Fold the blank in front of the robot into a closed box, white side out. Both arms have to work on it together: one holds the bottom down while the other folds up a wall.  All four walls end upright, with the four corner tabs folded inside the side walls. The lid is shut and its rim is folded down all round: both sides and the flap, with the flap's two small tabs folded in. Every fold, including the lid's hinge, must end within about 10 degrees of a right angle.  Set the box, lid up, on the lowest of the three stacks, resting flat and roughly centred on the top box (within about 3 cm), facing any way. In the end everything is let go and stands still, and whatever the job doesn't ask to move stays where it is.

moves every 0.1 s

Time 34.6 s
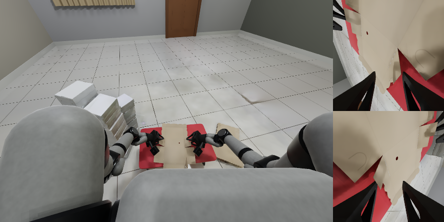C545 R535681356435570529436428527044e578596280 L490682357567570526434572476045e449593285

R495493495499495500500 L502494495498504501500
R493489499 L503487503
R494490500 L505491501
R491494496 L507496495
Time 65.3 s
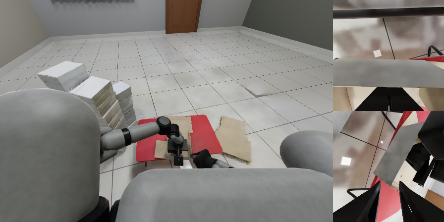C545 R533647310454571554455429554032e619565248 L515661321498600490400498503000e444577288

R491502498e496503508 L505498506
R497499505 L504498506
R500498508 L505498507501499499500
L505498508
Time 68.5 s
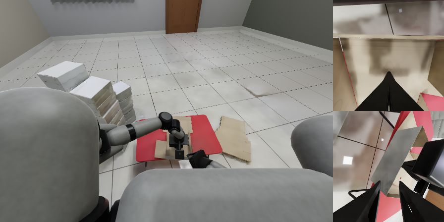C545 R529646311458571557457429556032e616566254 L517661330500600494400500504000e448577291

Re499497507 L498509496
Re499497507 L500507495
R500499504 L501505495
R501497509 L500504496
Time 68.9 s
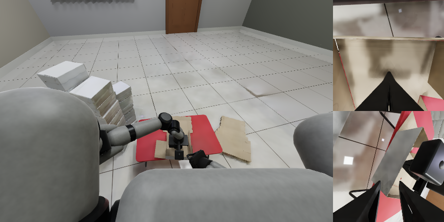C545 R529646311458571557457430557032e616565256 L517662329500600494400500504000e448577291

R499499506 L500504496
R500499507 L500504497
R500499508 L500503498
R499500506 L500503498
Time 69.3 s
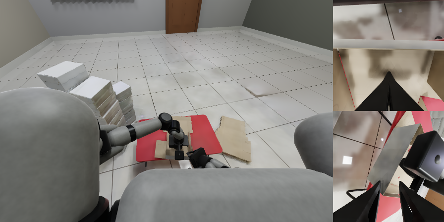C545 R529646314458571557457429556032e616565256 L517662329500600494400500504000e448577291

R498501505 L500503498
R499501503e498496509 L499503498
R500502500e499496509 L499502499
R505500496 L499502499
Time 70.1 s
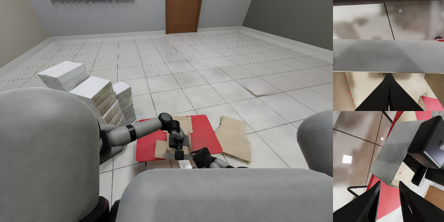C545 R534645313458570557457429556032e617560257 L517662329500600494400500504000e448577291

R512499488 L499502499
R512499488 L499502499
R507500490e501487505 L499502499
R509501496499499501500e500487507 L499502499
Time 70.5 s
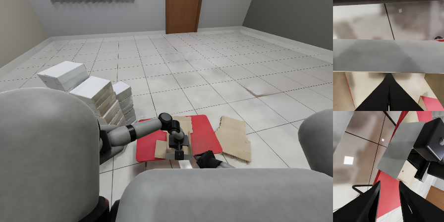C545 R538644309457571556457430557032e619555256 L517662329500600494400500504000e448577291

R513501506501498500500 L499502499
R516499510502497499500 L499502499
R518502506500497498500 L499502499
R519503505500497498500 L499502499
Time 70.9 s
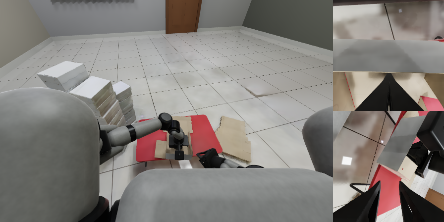C545 R542644311455570555455429554032e619551257 L517662329500600494400500504000e448577291

R519502506501497499500 L499502499
R518502506501497499500 L499502499
R514502510500497499500 L499503499
R509502513500497499500 L499502499
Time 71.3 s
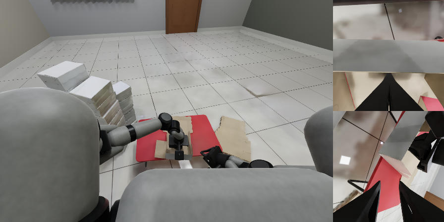C545 R547644315452570553451429550032e620548258 L517662329500600494400500504000e448577291

R506501516501497499500 L499502499
R505502515501497499500 L499502499
R504502515501497499500 L499502499
R504502515500496499500 L499502499
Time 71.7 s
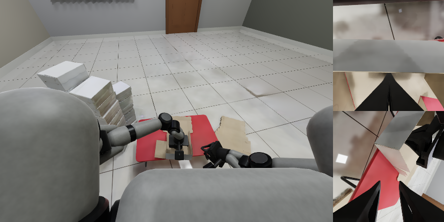C545 R549644320450570552448428546032e619548259 L517662329500600494400500504000e448577291

R504503515500496500500 L499502499
R503502510 L499502499
R501502509500499500500 L499502499
R500502510500497500500 L499502499
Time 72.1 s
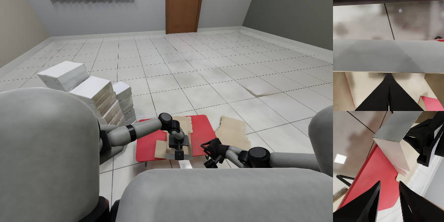C545 R549645324448569550446428544032e619549261 L517662329500600494400500504000e448577291

R501501517501496499500 L499502499
R501501517501497499500 L499502499
R500502516501497500500 L499502499
R500502515500496500500 L499502499
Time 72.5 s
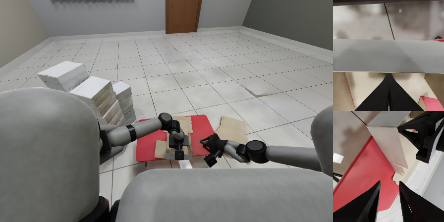C545 R549645330446569548443428540032e618551263 L517662329500600494400500504000e448577291

R501502516501496499500 L499502499
R500500512 L499502499
R499501511500497500500 L499502499
R500503512500496499500 L499502499
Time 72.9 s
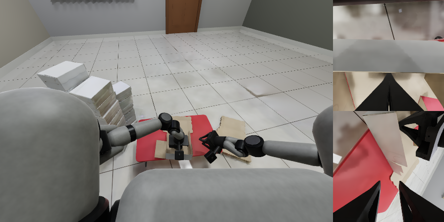C545 R549646335444569546441428537032e617553266 L517662329500600494400500504000e448577291

R502502518501496499500 L499502499
R499501516501496499500 L499502499
R499501516501496499500 L499502499
R499501516501496500500 L499502499
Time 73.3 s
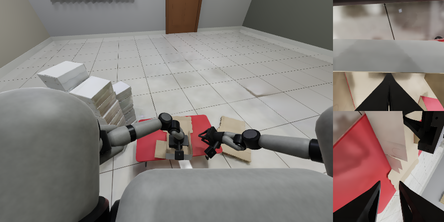C545 R550646341442569544439428532032e616555269 L517662329500600494400500504000e448577291

R500501517501496500500 L499503499
R499500511 L499502499
R498499511501497500500 L499502499
R499500514501496500500 L499502499
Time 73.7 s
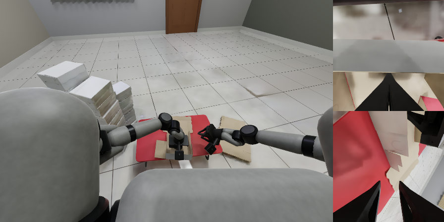C545 R550647345441569541437428529032e614557271 L517662329500600494400500504000e448577291

R500500518502496499500 L499502499
R497499518502496500500 L499502499
R496499516501495500500 L499502499
R497499517501496500500 L499503499
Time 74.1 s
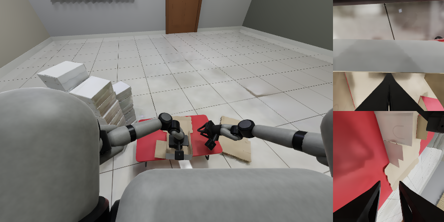C545 R550648352440570539434429525032e611560275 L517662329500600494400500504000e448577291

R498498518502496500500e492510509 L499502499
R497498512501497501500e494509506 L499502499
R496502510501497501500 L500502499
R496509506499496500500 L499502499
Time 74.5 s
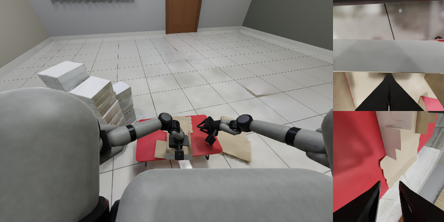C545 R551647357438569538433429520032e609563278 L517662329500600494400500504000e448577291

R496506513500496500500 L499502499
R494502516501495501500 L499502499
R494501516502495501500 L499502499
R494500516502495500500 L499502499
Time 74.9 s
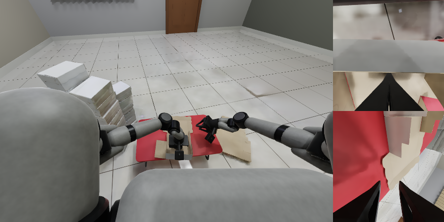C545 R550650362437569535431429516032e604567282 L517662329500600494400500504000e448577291

R494500515501496500500 L499502499
R494499512501497501500e489509509 L499502499
R493500510501497501500e489511507 L499502499
R493504508501497501500 L499502499
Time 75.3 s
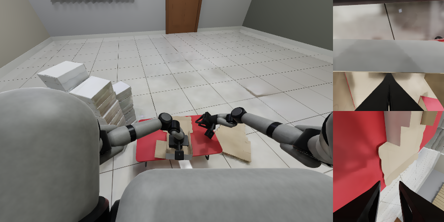C545 R550649368436569534430429511032e599570285 L517662329500600494400500504000e448577291

R491510502499496501500 L499502499
R491508503499497501500 L499502499
R492503507501497501500 L499502499
R493501507501497501500 L499502499
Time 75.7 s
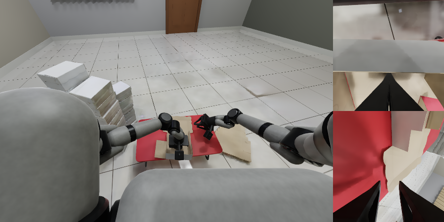C545 R549654368435569531430429510032e595573288 L517662329500600494400500504000e448577291

R494500507e490508505 L499502499
R494498507501498500500e491509504 L499502499
R493501504 L499502499
R489505499499496501500 L499502499
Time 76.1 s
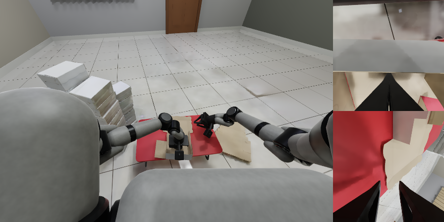C545 R549653371435569532429430508032e592575289 L517662329500600494400500504000e448577291

R490504502500497501500 L499502499
R494502505e489506506 L499502499
R494497508501498501500e489506506 L499502499
R492500504500497501500 L499502499
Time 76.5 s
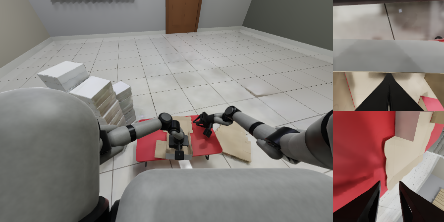C545 R549655373435569531429430506032e588577291 L517662329500600494400500504000e448577291

R490504501500497501500 L499502499
R491501503500497501500 L499502499
R493499506 L499502499
R493496508 L499502499
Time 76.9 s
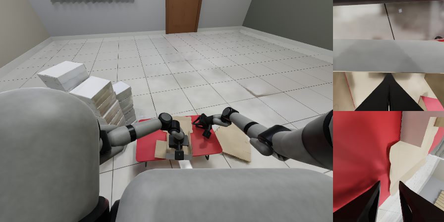C545 R548657373434570529429430506032e584578293 L517662329500600494400500504000e448577291

R491496505501498501500 L499502499
R491500499500497501500 L499502499
R492499498500497502500 L499502499
R492497501 L499502499
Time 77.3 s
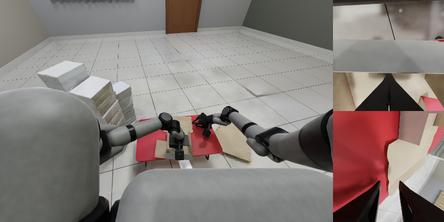C545 R547657373434569528429430505032e583580293 L518662329500600494400500504000e448577291

R494497503e498497503 L499503500
R496499501e498496502 L498502500
R499497503 L497501500
R501498502 L497501500
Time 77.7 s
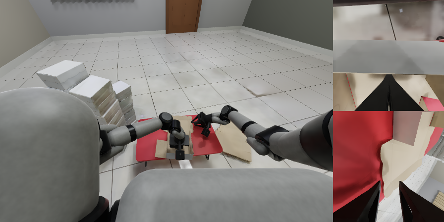C545 R545654375433569528429429504032e582577295 L517660330501600494400501505000e447576292

L497501500
R499501499 L497502500
R498501499 L497501500
Re499497500 L497501500
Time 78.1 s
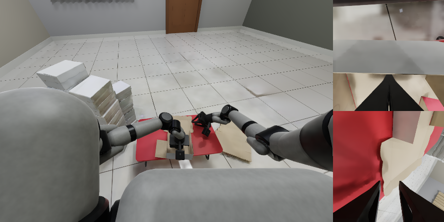C545 R545653375433569528429429504032e582577295 L517660330501600494400501505000e447576292

R500502499e499497500 L497501500
R501503499e499497500 L497501500
L497501500
R502501502 L497501500
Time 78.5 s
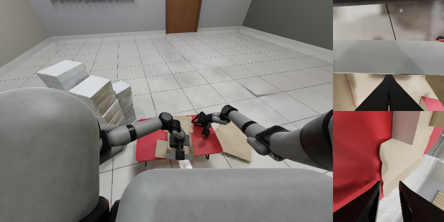C545 R545653375433569528429429504032e582577294 L517660330501600494400501505000e447576292

L497501500
R499502499 L497501500
R498501499 L497501500
R498502499 L497501500
R499502500e498497500 L497501500
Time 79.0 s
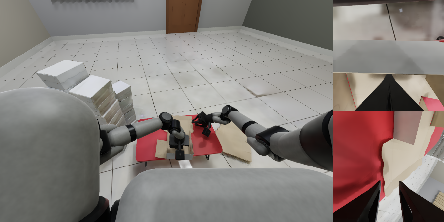C545 R546654374433569528429429504032e582577294 L517660330501600494400501505000e447576292

Re498497500 L497501500
L497501500
R502500502 L497501500
R502501501 L497501500
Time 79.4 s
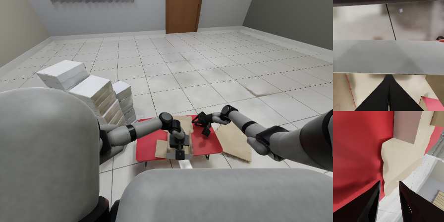C545 R546653375433569528429429504032e582577294 L517660330501600494400501505000e447576292

L497501500
Re499497500 L497501500
Re499497500 L497501500
R499506500 L497502500
R499512500 L497502500
R494512500 L497502500
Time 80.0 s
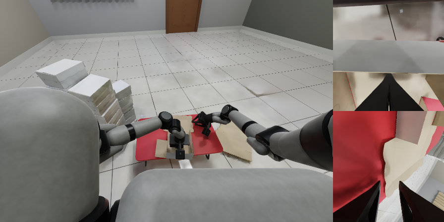C545 R545654375433569528429429504032e582578294 L517658330501600493400501505000e446575292

R490508500 L496503501
R488503500 L498502500
R489499501 L497502500
R493503500500500499495e498497503 L497502500
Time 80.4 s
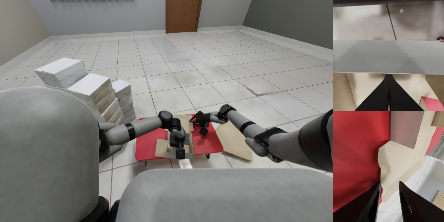C545 R541655376432568528430429503031e582581295 L518659331501600494400501504000e447577292

R497505501500500499495e495494506 L497502500
R501506501499501499494 L497502500
R504501504500501500494 L497502500
R503501503501501499494 L497502500
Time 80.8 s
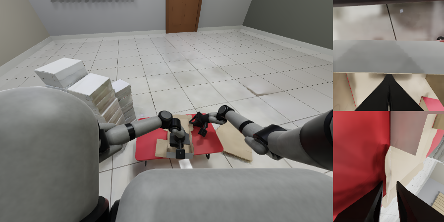C545 R541656376432569527429429504022e581579296 L518659331501600494400501504000e447577292

R501501502501500500494 L497502500
R501501501500500500494 L497501500
R502503500500501499494 L497502500
R500501501500500499494 L497502500
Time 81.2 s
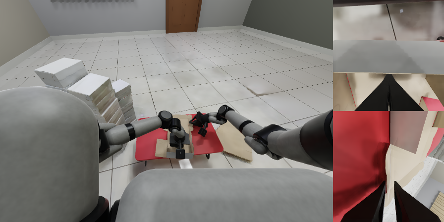C545 R540656376433569527429429504014e581579297 L518659331501600494400501504000e447577292

R500500501501500500495 L497502500
R501502499500500500495 L497502500
R501502499500500500495 L497502500
R500501500500500500495 L497502500
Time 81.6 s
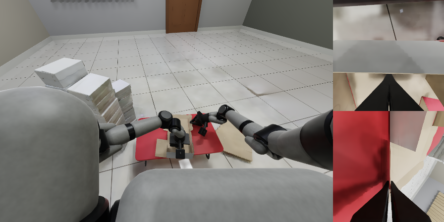C545 R541656376433569528429429503003e581579297 L518659331501600494400501504000e447577292

R500502499 L497501500
R500502499 L497501500
L497502500
L497502500
L497502500
L498501500
R499495499505500500500 L498501500
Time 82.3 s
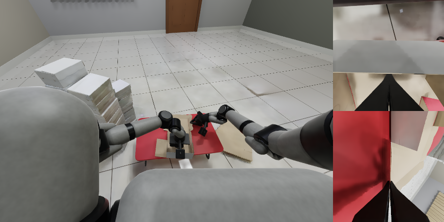C545 R541655377433568529429429502001e582579295 L518659331501600494400501504000e447577292

R499489498510500500500 L498502500
R502488497512500500500
R505496497507501499500 L500502499
R504495497507501499500
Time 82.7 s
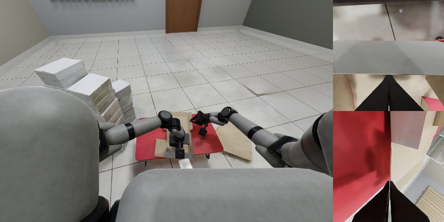C545 R540650376432564537429429492001e590583287 L517659331500600494400501504000e446577292

R503492496510501498500
R504489495512501499500e515511475
R504494497507501499500e507508484
R504496496508500499500
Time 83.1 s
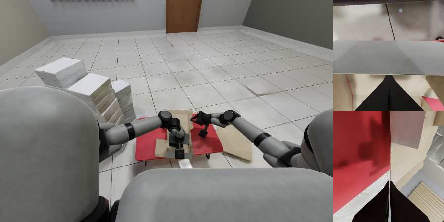C545 R540646374433559545429432483001e595585280 L517659331500600494400501504000e446577292

R502492495511500499500
R503490493512501499500
R503494495507500499500
R503495495508500499500
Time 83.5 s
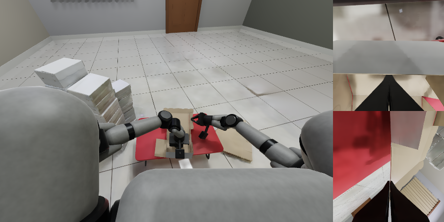C545 R540642372433552553428435474001e599586274 L517659331500600494400501504000e446577292

R503492494511501498500
R503490492513501499500
R503495495507500499500
R503495494507500499500
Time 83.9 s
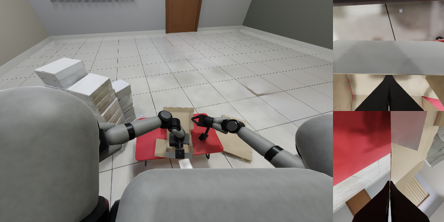C545 R540638370434545560428440466001e602587268 L517659331500600494400501504000e446577292

R503491492511500499500
R503490490513500499500
R503495494508500499500e507495493
R503496494508500499500e508493495
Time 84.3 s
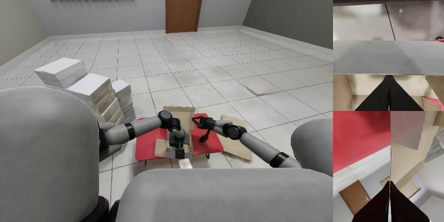C545 R540635367434537566428445458001e605587263 L517659331500600494400501504000e446577292

R502494492510500499500
R503490490513500498500
R502495493508500499500
R502495493508500499500e506493496
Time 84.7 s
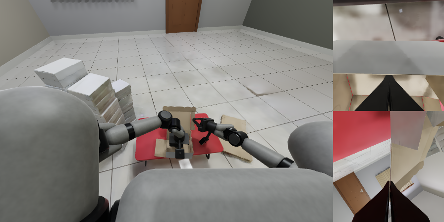C545 R540632363435528570427451452001e607586260 L517659331500600494400501504000e446577292

R502494491511500499500e507491496
R502493488513500498500
R502496493508500498500
R502496492509500499500
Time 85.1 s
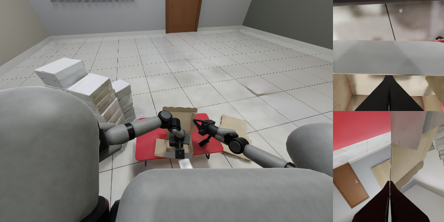C545 R539629360435519574427459446001e609584258 L517659331500600494400501504000e446577292

R502495490511500498500e504493499
R501494487513500498500e505491500
R502497493508499498500
R502498494509500498500
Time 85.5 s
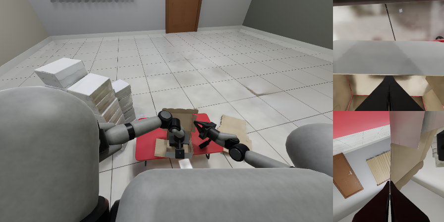C545 R539627355435509575427467440001e610581258 L517659331500600494400500504000e446577292

R501496490512500499500
R501495488513500499500e502487512
R502498493508500499500e504482519
R502497495508499497500
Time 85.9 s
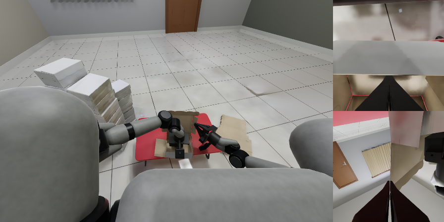C545 R539626350435499576427475436001e610578262 L517659331500600494400500504000e446577292

R503497492512500498500 L501501499
R503498491513500497500e486474546
R503496502509501497500
R503497503509501497500
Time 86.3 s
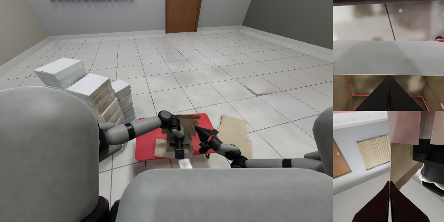C545 R539625345434489575427484434001e606570275 L517659331500600494400500504000e447577292

R501499494512501498500
R501498491514500498500 L501501499
R499496502510499497500
R496496507504500498500
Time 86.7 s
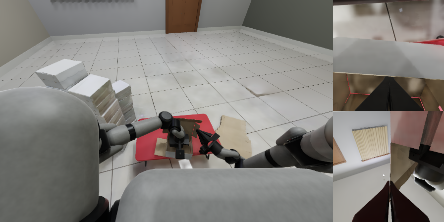C545 R539624341435480573426494433001e592568286 L517658331500600494400500505000e446575292

R497498504 L499501498
R499498502 L500495499
R499499502 L500489499
R499499502 L500484499
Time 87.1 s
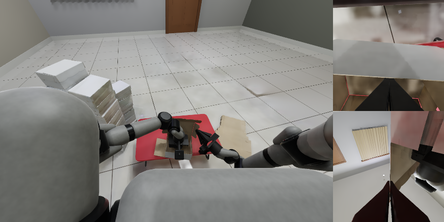C545 R539625341435480573426494433001e591568287 L515659329499600492400499504000e446575292

R500499502 L502480502
L506476505
L507476507
L505477506
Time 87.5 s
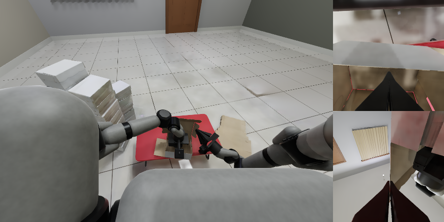C545 R539625341435480573426495433001e591568287 L515653329498600492400499504000e443572292

L504477504
L504476504
L504476504e496481506
L504476504e496480507
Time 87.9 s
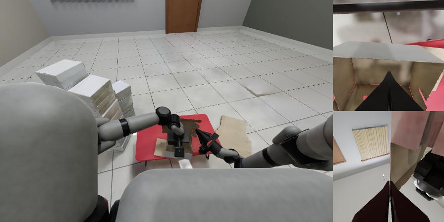C545 R539625341435480574426495433001e591568287 L514648328498600492400498504000e441569293

L505480506
L506480506503499496500
L505479503502498494500
L505476503503497493500
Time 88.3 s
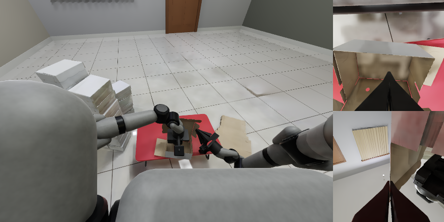C545 R539625341435480574426495433001e591568287 L514643327501600493400501503000e438566293

L504476504503496493500
L505475504503497493500
L505480506503498495500
L501481507503497494540
